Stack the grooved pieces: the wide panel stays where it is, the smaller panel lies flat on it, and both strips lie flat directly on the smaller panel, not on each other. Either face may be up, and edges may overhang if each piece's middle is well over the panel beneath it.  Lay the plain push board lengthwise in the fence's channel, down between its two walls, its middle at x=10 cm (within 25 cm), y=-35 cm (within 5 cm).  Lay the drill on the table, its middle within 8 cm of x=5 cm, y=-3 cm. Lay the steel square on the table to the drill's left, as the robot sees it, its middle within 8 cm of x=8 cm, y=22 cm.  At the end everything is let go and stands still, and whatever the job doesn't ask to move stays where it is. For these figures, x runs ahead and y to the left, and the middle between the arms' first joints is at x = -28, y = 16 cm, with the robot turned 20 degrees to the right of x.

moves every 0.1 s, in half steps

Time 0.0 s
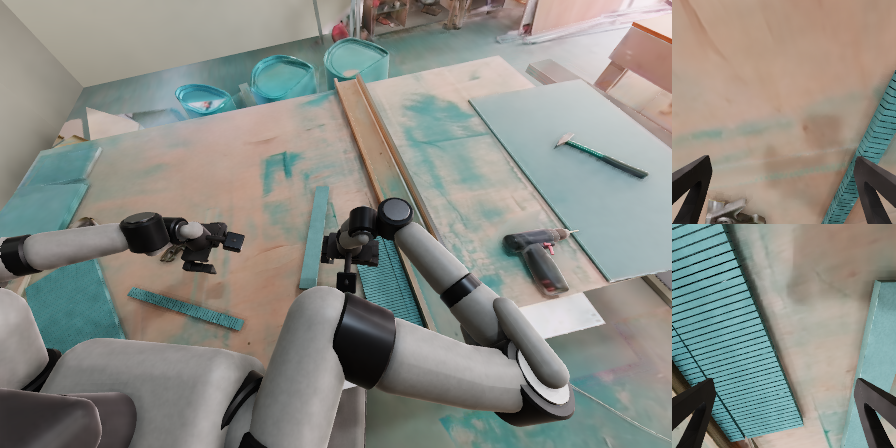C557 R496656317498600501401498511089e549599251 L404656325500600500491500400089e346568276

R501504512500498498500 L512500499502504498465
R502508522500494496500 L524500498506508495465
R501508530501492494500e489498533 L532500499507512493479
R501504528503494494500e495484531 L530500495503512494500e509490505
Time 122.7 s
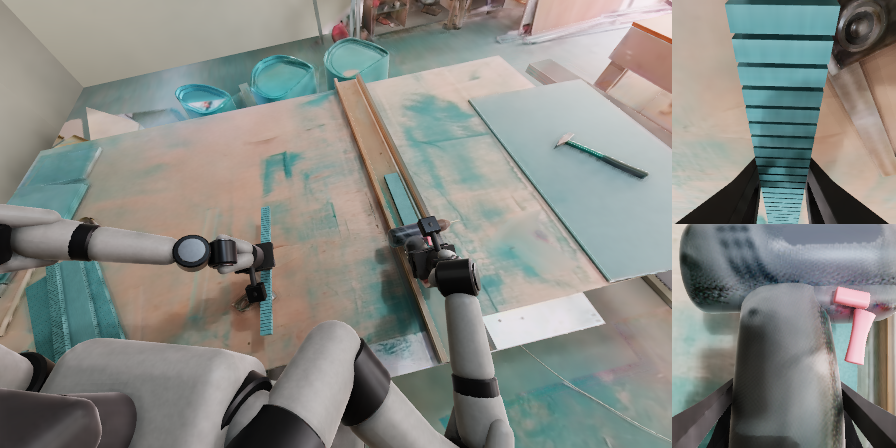C557 R543666324482585550597506524059e535625220 L434666325499596529401504485027e362567293

R470476523508488495490 L472496501498496500490
R470476523508488495490 L472496501500494500490
R468476523508488497490 L474496500
R470474523508488497490 L474494500
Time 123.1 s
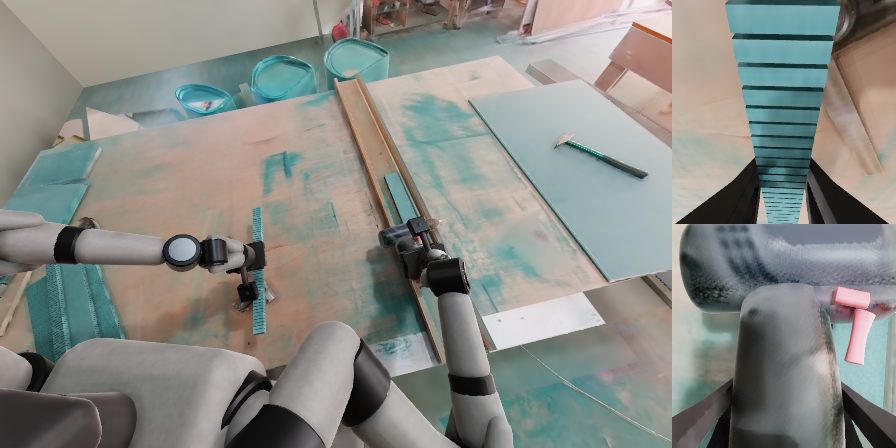C557 R537667324480585549595505529059e535625220 L428666326498596529402504482027e359565289

R470474525508488495490 L472494501500496500490
R468472525510488495490e517482512 L470496501
R466470527510488497490e519480512 L472496501500496502490
R470474523508488497490 L474494500
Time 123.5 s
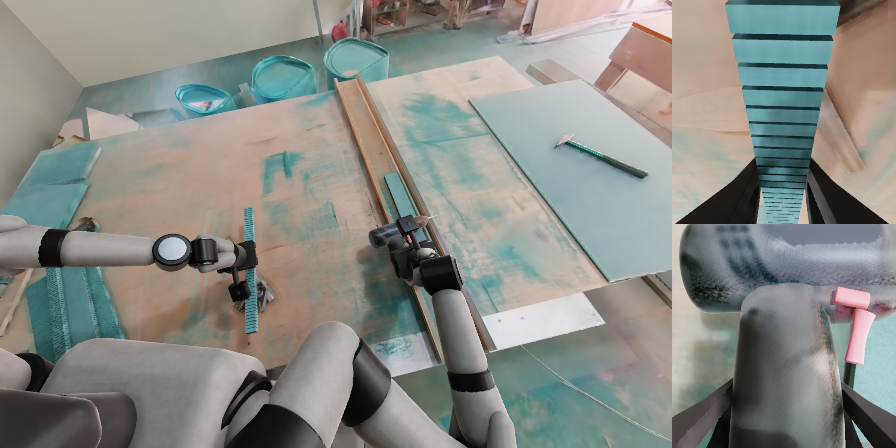C557 R531667326478584549594505534059e537623221 L422665326497596529402503480027e356562286

R472476523508490497490 L474494500500496500490
R468474523508488497490 L474496498
R466472525510488497490 L472496499
R468472525510488497490 L472496499500496502490
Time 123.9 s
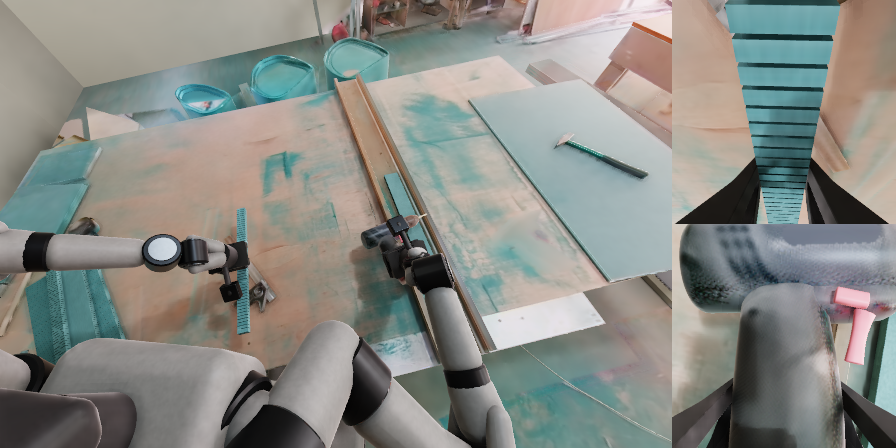C557 R525667326475584548592505539059e538623222 L416665325497596529402503478027e354560282

R468474525508488497490e520478516 L472494503
R468472525508488497490e522474518 L472494503500496500490
R470472525510488497490 L470496499
R470474523510488497490 L468496499500496500490
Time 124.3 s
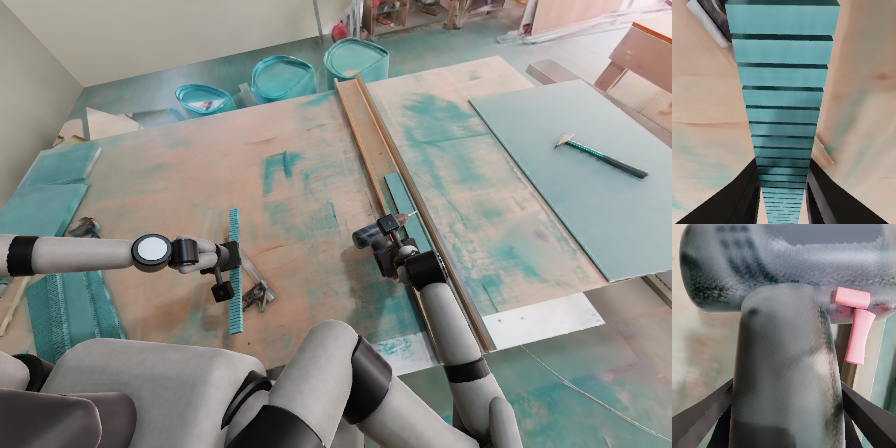C557 R520667327473584547590505544059e540620223 L411665325497596528403503477027e352558278

R466476523508488499490 L468498499
R468474525508488497490 L470496503500496502490
R470472527510488497490e520474522 L470496501500494502490
R468472525510488497490e522470522 L468496501
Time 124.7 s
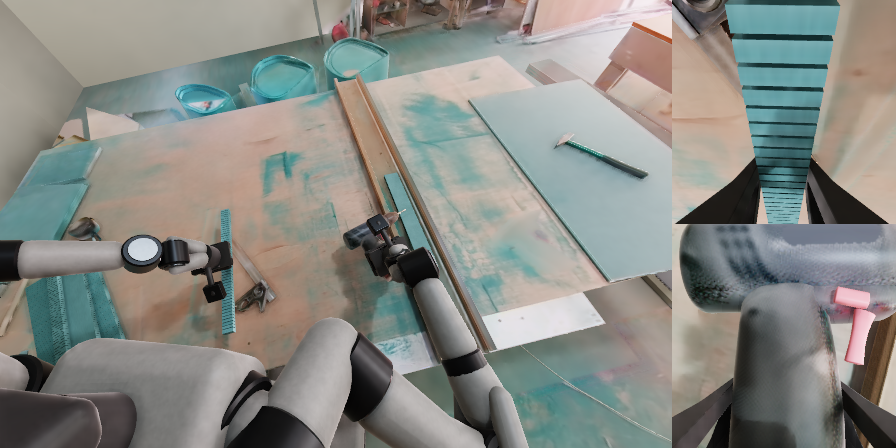C557 R514667328470583546587505549059e542618226 L405664325495596528403503474027e351557275

R466474521508488497490 L468498497
R468476521508490497490 L468498499500496502490
R466472523510488499490 L470496501
R468472525510488499490 L470496501502496500490
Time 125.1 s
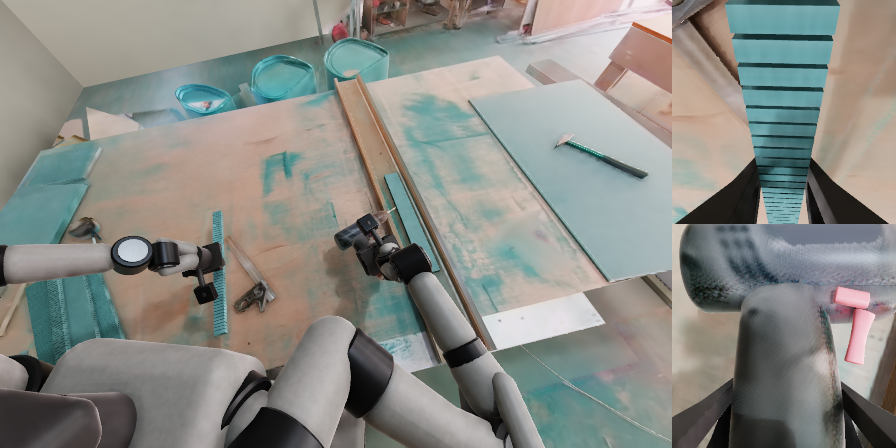C557 R508668329468583545585504553059e545614229 L400664324495596528404503473027e350555271

R468476523510488499490 L468498499502494500490
R466476521508490499490 L468498497
R468474521508490499490 L470496497
R468470523510488499490 L470496499500496502490
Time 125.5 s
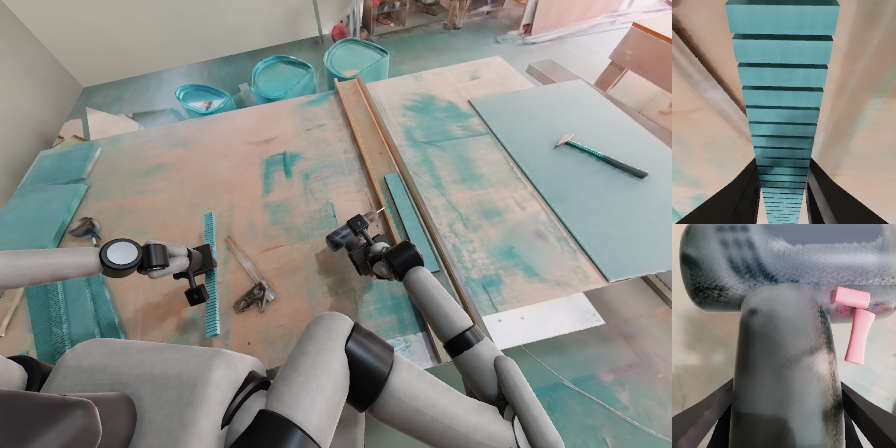C557 R502668330465583543582504558059e548609234 L394664323494596528404503471027e348554267

R470470525510490499490 L468498499
R468474523508490499490 L470498497500496502490
R468474525510490499490 L469498495500496502490
R471470529512490499490 L470496497502496500490
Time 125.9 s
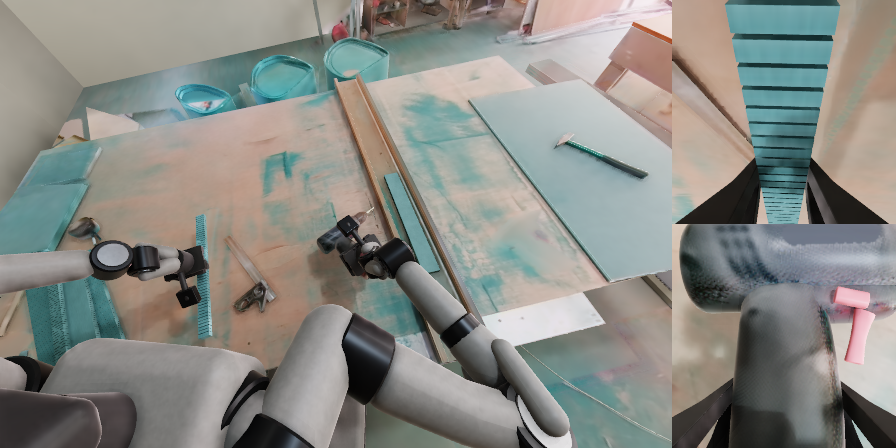C557 R496669330463583541578505562059e549606239 L388664322493596527405502468027e348553264

R471466531512490499490e503484528 L470496499502496500490
R469468529510490501490e503486528 L468498497
R473470531510492499490 L470498497500496502490
R475472532512492499490 L469498495
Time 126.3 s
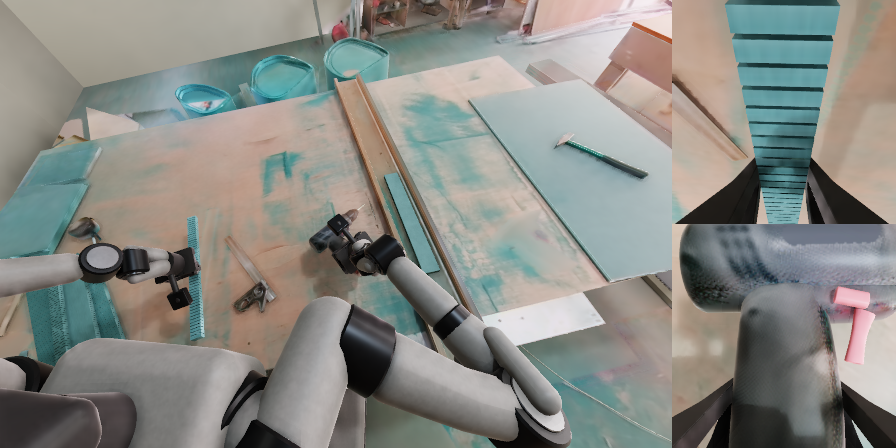C557 R491669331462583540575503566059e548606243 L382664321492596527406502467027e347552260

R466472527510492503490 L469498495500496500490
R466474523508490503490e498492524 L470498497500494500490
R466476521508490501490e499488528 L470496497
R470474525508492501490 L472496497500496502490
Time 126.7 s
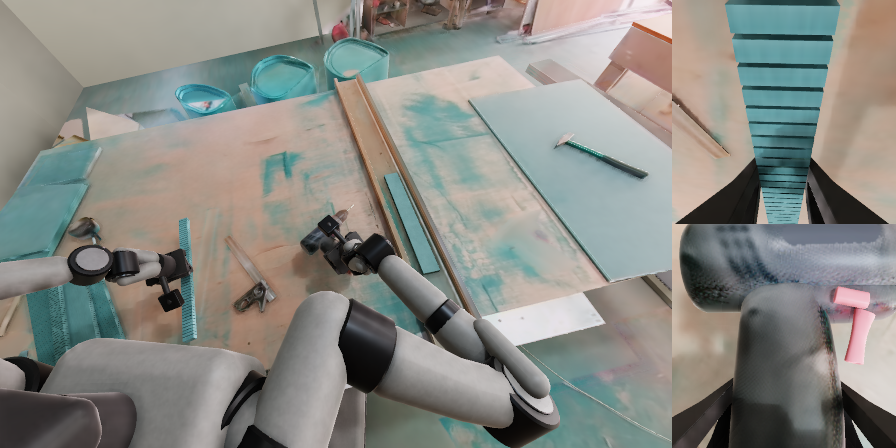C557 R485669332459583538571503570059e547607246 L376664319492596527407502464027e347551257

R471472531510492501490 L469498495
R466474527510492501490 L468498497502496502490
R462476520506490503490e496492526 L469498495
R466484521506492503490e497488528 L470498497500496500490
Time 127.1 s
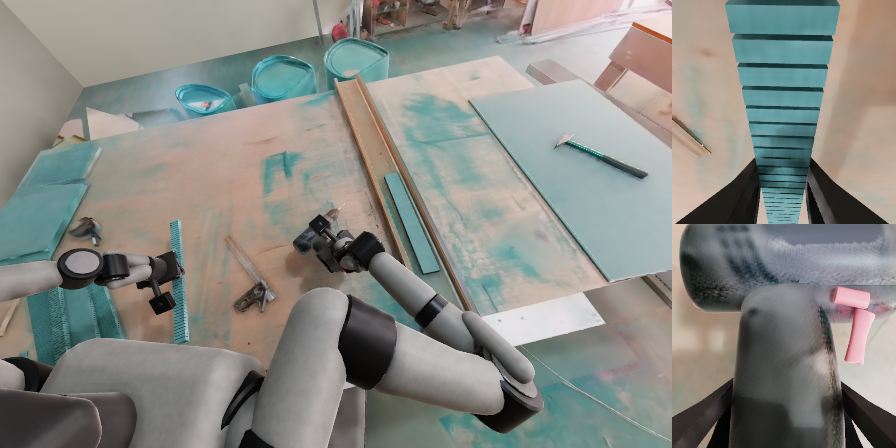C557 R479670332457583536568504574059e545609249 L370665318491596527407502463027e346550254

R474486526510494503490 L470496497
R477486532512496501490 L470496497502494500490
R470488525508494503490 L470496499502494502490
R468490519506494503490e492498523 L470498497
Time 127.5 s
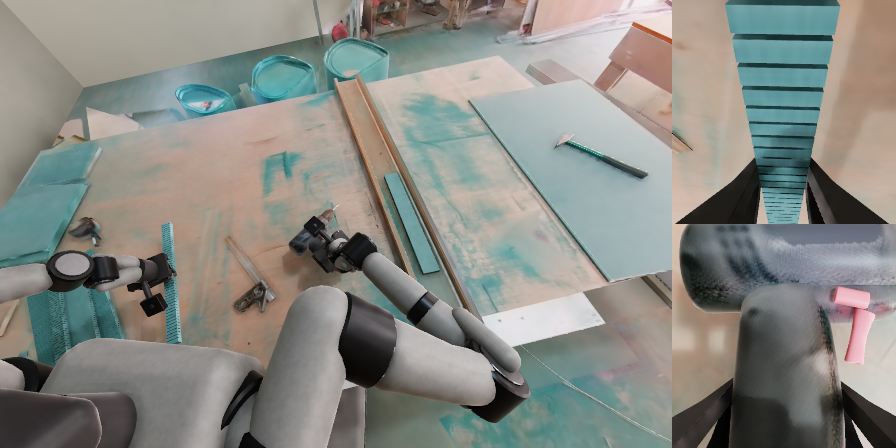C557 R475674334456583536566502575059e544611252 L365664317490596527408502460026e346549251

R474494521508496503490e496492522 L470498499
R480492526510498503490 L470498497500496500490
R485492532510500501490 L469498495
R480496526508498501490 L470498497500494502490
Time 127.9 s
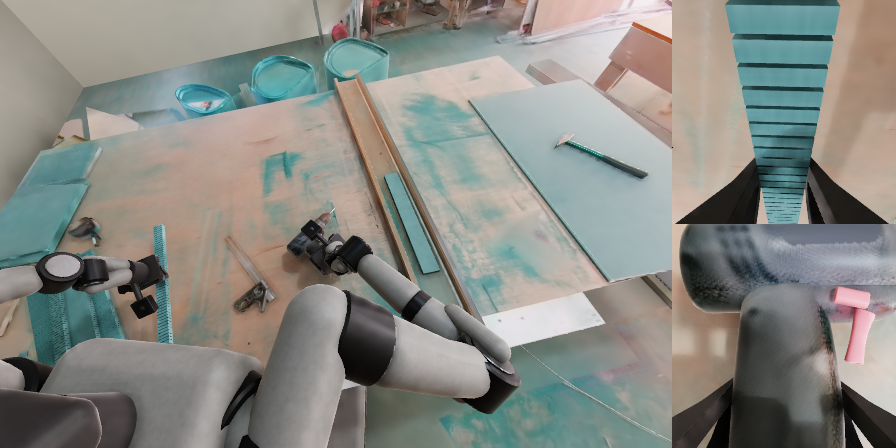C557 R473678334457583536566502575059e542612254 L359665315490596526409501459026e346549249

R476498520508498503490 L470498499
R482492520508498503490 L472498497
R486488521509498505490e499490514 L470498497502496500490
R488488519506498503490e501486516 L470498497
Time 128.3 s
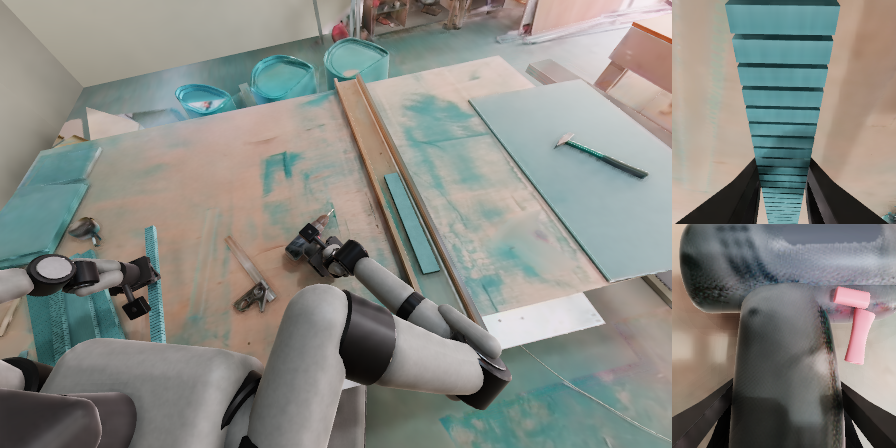C557 R471682334456582536565502576059e541614255 L353664315489596526410501457026e346549248

R492486521506498503490 L468498497500496500490
R494482525508500503490 L469500495
R490484523508500503490 L471500495500496502490
R490488519508498503490 L472500497500496502490
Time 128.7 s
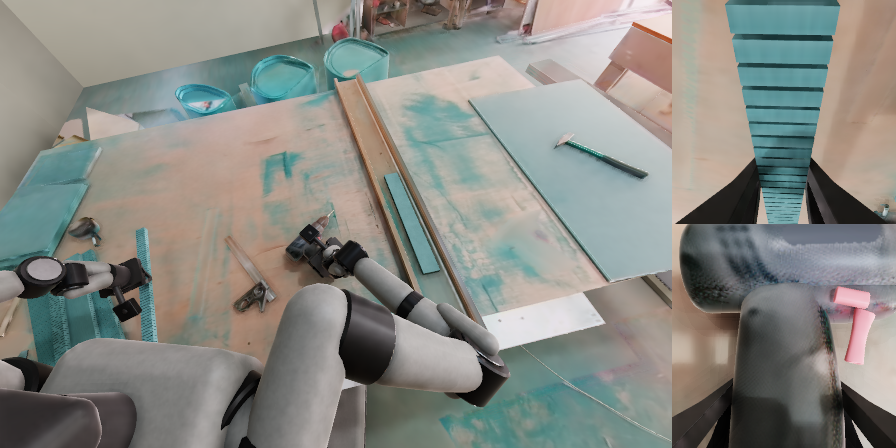C557 R471684335456582536565501576059e540614256 L347664313488596526411501455026e346549247

R492490517506498503490 L470500497500496500490
R491494513 L468500497500496500490
R493496513 L470500497500496502490
R495496509e501492510 L472500497500496502490
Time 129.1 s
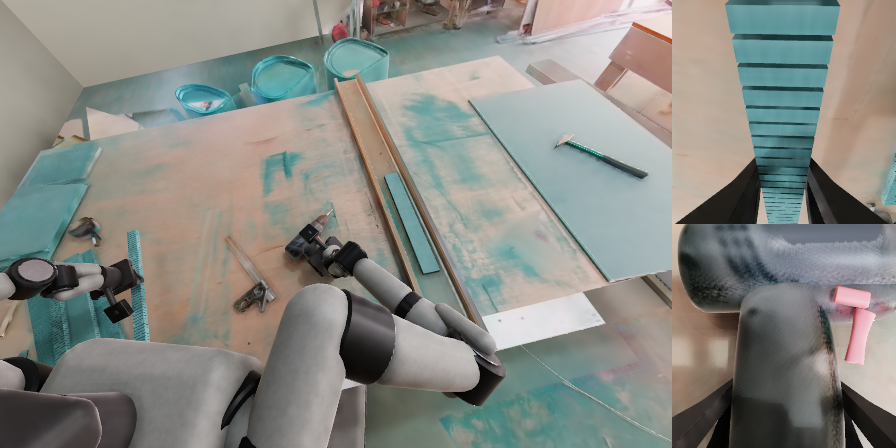C557 R470685336455581538565501576059e540615256 L341664312487596526412501453026e346549246

R497496506e503490510 L472500497
R499494508 L470500497500496500490
R501494508 L470500499
R501496506 L472500499500496500490
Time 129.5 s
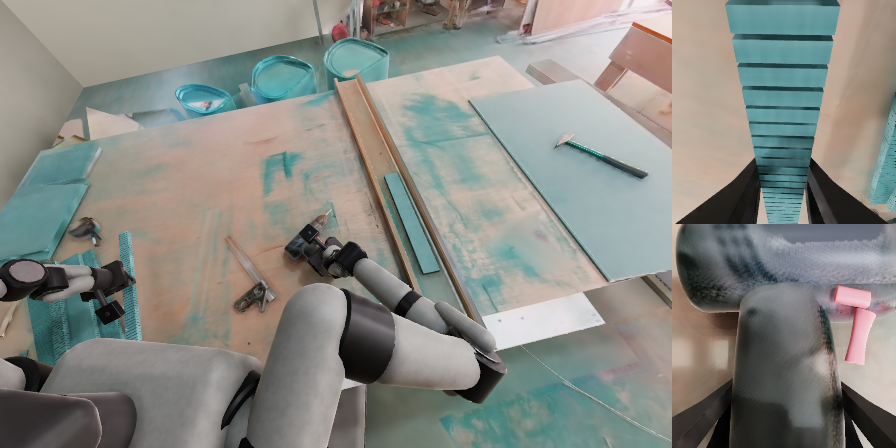C557 R470685337455581538565501576059e540614257 L335664312487596526413501451026e346549246

R499494506502500500522 L472502499500496500490
R499494506502500500522 L472502497500496500490
R500494504502500500517 L470502497500496502490
R502498500 L472500499500496500490
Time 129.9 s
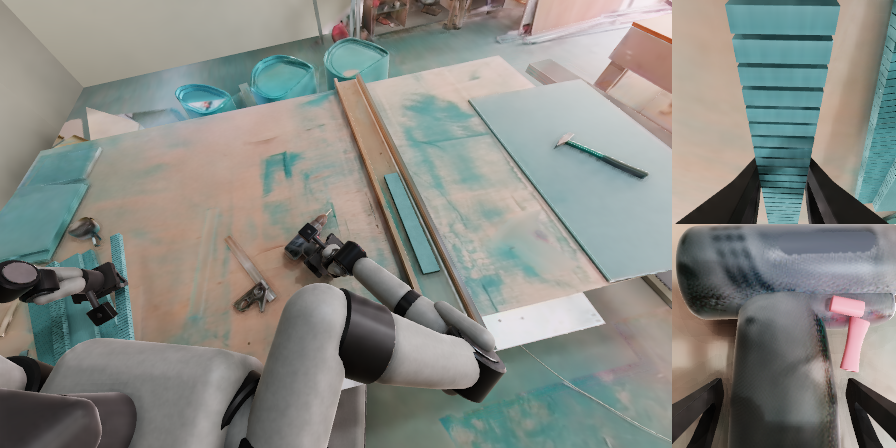C557 R469684338455580539565500576079e539614257 L330665311486596525414501449026e346549247

L472500499
L472502501500496500490
L472502499
L472502501500496502490
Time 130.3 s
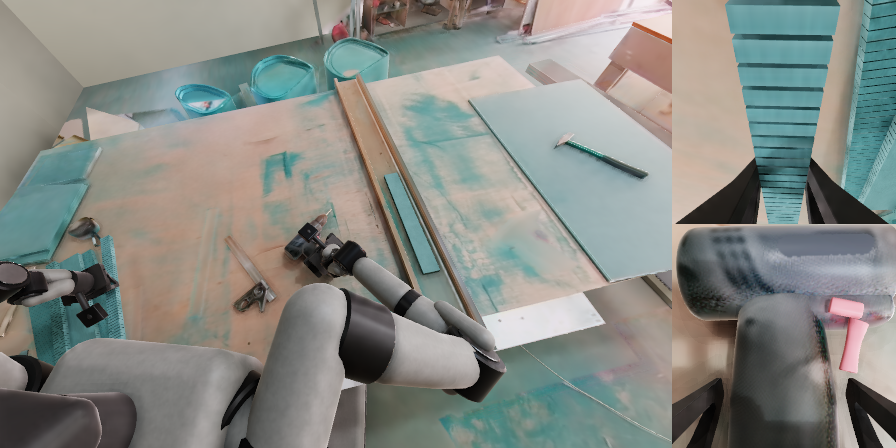C557 R469684338455580539565500576079e539614257 L323665310485596525415501447026e346549248

L474502500
L476502502500496500490
R502498500 L472502503
R500494500 L472502503
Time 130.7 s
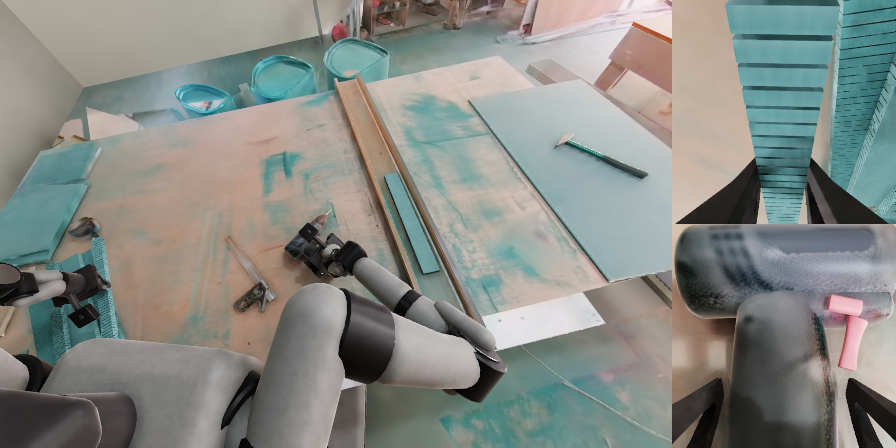C557 R469684338455580539565500576079e540614257 L317665309484596525416500445026e345550249

R500490500 L474504500500496500490
R500490500e505486508 L474504500
R502490502e505486508 L476502500
R500484502 L476502502500496500490
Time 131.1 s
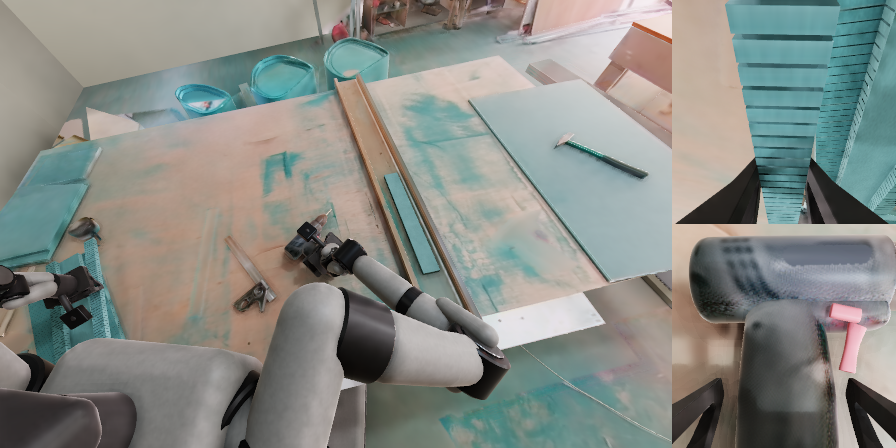C557 R469682337455580539565500576079e540612258 L311665308483596524417500444026e345551251

R504480502 L474502502
R502476502 L474504502500496500490
R502474504 L474504500
R505474506 L476504502500496498490
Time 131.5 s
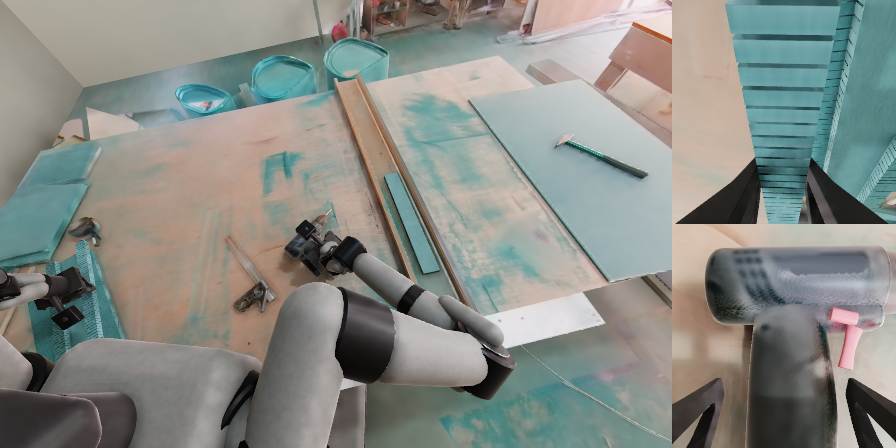C557 R468678336454580538565501576079e541610258 L305665308483596524418499442026e345552253

R505472508 L476504502
R505472508 L476504502500496500490
R505470508e507472511 L476506500
R505470508e509468511 L474504500500496500490
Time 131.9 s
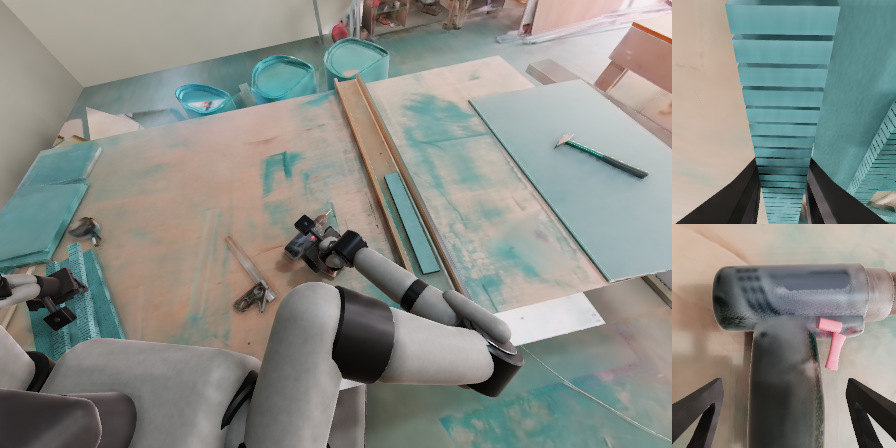C557 R469673337455580539565500576079e543606259 L299666307482596523419499441026e345554256

R502476504 L480504502
R502480502 L480506502
R498478498 L480508502502498498490
R502476502 L478508500
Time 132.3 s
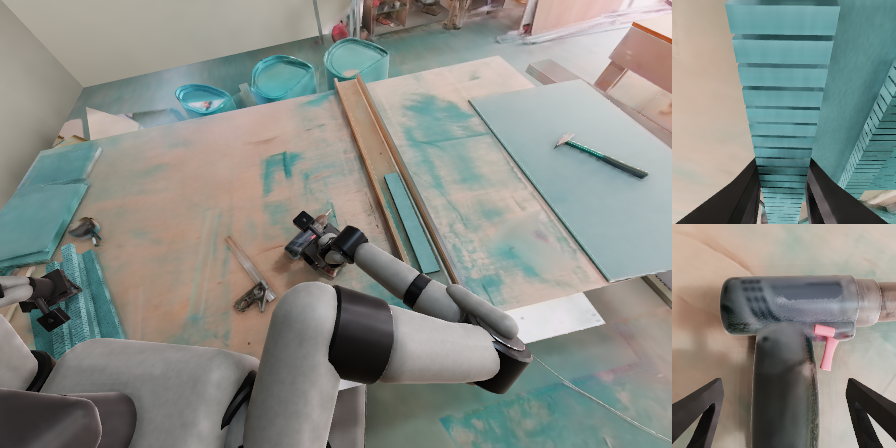C557 R469669337454580539565500576079e544603260 L295666306482596523420500440026e344556259

R502480502 L482508498
R503484506e505474510 L484508499500498500490
R503488506e503474510 L486506501
R506492503 L486506503
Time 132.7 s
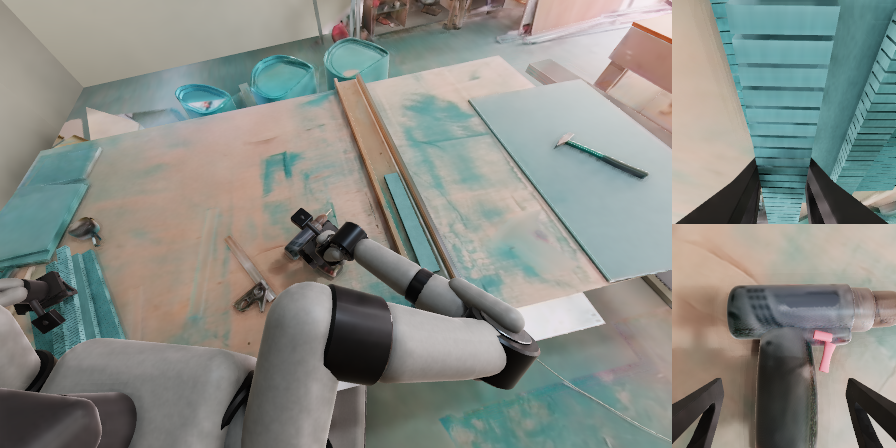C557 R469665337454580539565500576079e544599261 L291667306482596523421500439026e344558261

R506498503 L488506501
L490508501
L490508501
L490506503e494508501
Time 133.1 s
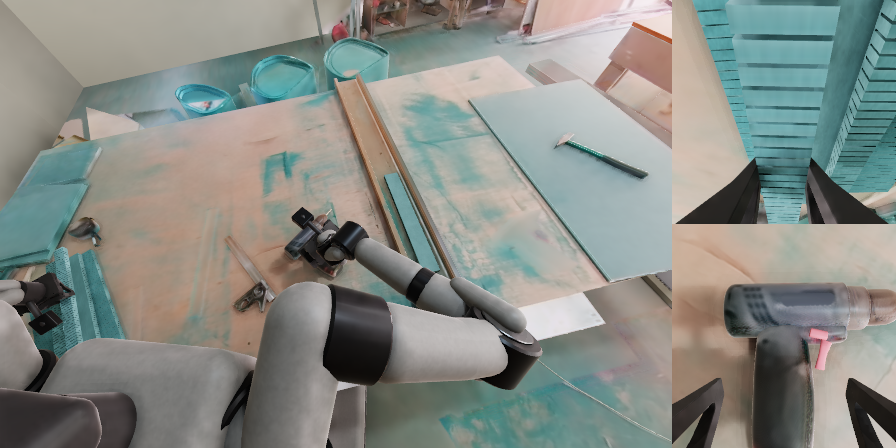C557 R469665337455580539565499576079e544598261 L288668306482596524421500439026e344560262

Re501484506 L492506503e494508499
Re501482508 L495508490
R502496504 L492510481496496500490
R505496506 L489504495
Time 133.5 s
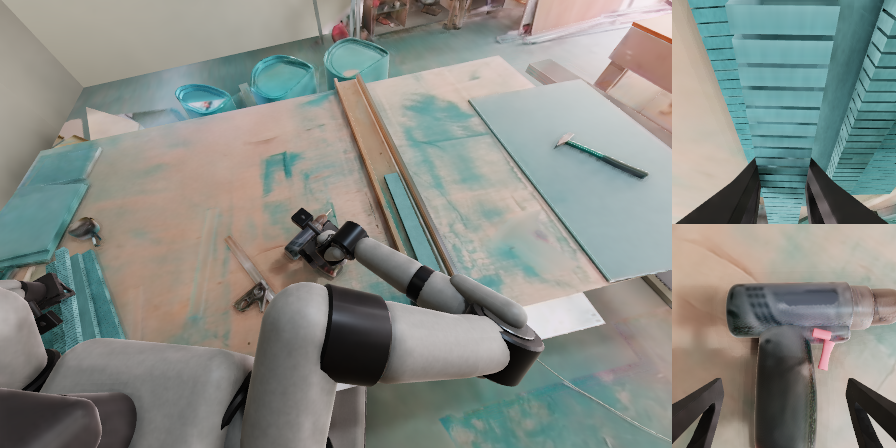C557 R469665337455580539565500576079e544597262 L287669305482596523421500439026e343561263

L488504499
L492504501
L496506504
L496506504
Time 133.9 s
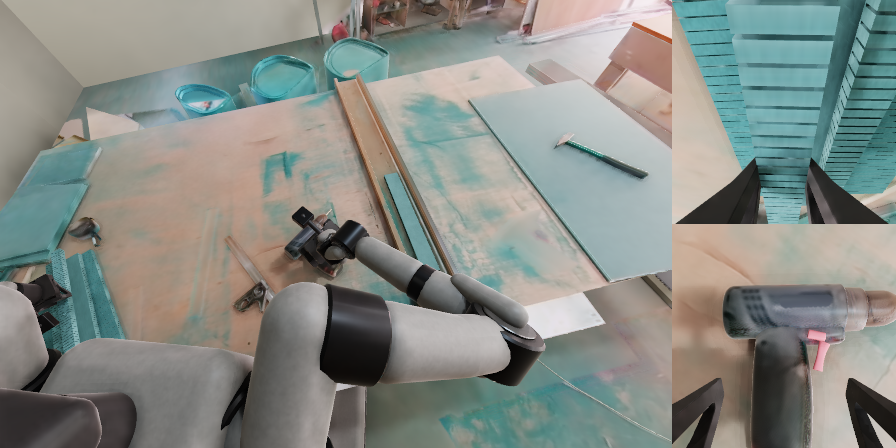C557 R469665338455580539565499576079e544596262 L285669304482596523421500438026e343562263

L496506502
R500504498e499486506 L496506500
R498502498e499484508 L494504503
R500496502 L494504503
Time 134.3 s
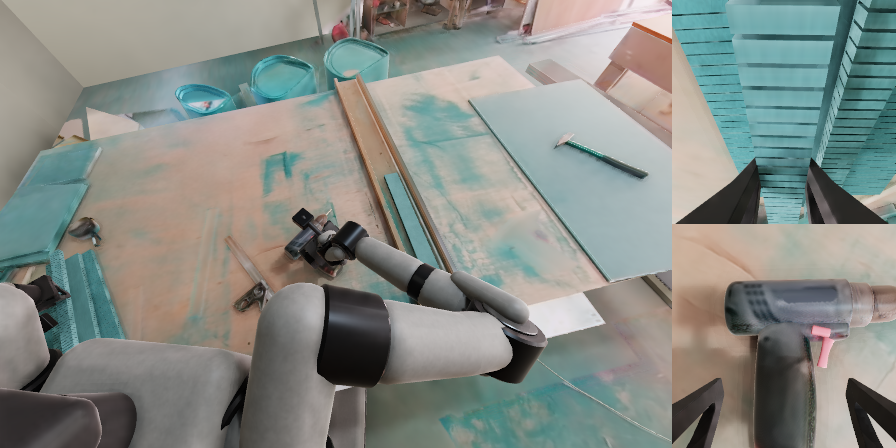C557 R469666337455580539565500576079e544595263 L284669304482596523421500438026e343563264

R500496504 L496504504
L498504504
L500504504e495502494
L502504504e495500492
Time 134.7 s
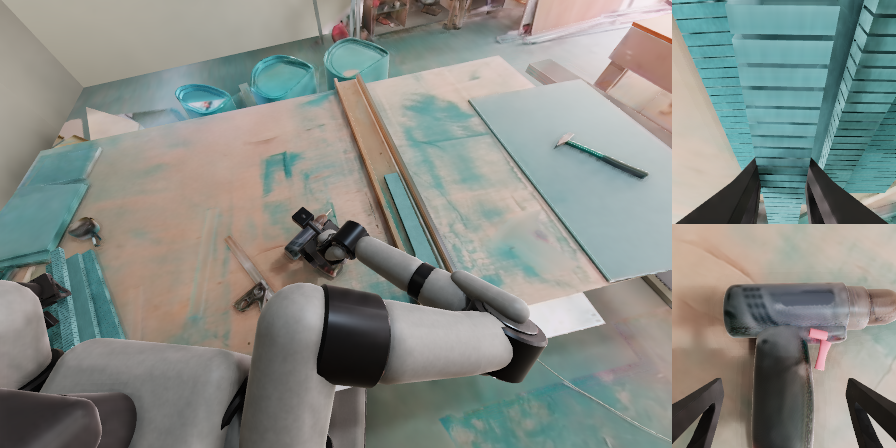C557 R469665338455580539565500576079e544594263 L284669306483595525421502439026e342564264

L501506492
L495504484
R500502496 L494496505
L499498510
